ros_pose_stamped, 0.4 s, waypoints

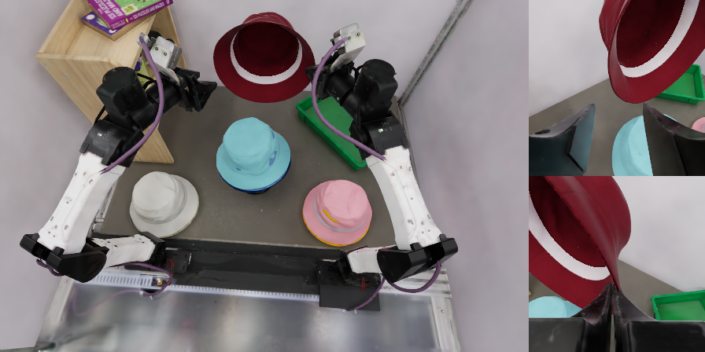R 384 -121 479, 82 57 0, 57 -82 0, 0. L 332 127 480, 83 -56 0, -56 -83 0, 49. Camera -164 -47 958, 47 3 -88, 7 -100 0
right_pose: {position: {x: 0.3845, y: -0.1209, z: 0.4789}, orientation: {x: -0.674, y: -0.212, z: -0.675, w: 0.211}}
right_gripper: {position: 0.0000}
left_pose: {position: {x: 0.3318, y: 0.1272, z: 0.4801}, orientation: {x: 0.676, y: -0.210, z: 0.675, w: 0.208}}
left_gripper: {position: 0.0487}

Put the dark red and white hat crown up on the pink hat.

right_pose: {position: {x: 0.3844, y: -0.1210, z: 0.4786}, orientation: {x: -0.675, y: -0.212, z: -0.675, w: 0.211}}
left_pose: {position: {x: 0.3651, y: 0.1091, z: 0.4787}, orientation: {x: 0.675, y: -0.206, z: 0.676, w: 0.210}}
left_gripper: {position: 0.0412}
